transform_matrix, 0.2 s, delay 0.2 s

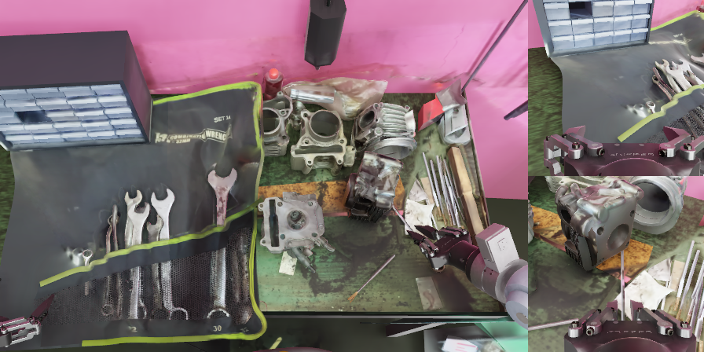R 352 -275 12, 59 30 -75, 46 -89 0, 17. L 289 456 88, 73 -29 -61, -35 -94 2, 103. Camera 114 51 918, 39 -3 -92, -9 -100 0
right matrix: 0.670 0.456 0.585 0.352 0.343 -0.890 0.300 -0.275 0.658 0.000 -0.753 0.012; gripper: 0.017
left matrix: 0.580 -0.351 0.735 0.289 -0.198 -0.936 -0.291 0.456 0.790 0.023 -0.613 0.088; gripper: 0.103

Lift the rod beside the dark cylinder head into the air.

right matrix: 0.671 0.457 0.584 0.352 0.344 -0.890 0.301 -0.274 0.657 0.000 -0.754 0.008; gripper: 0.000
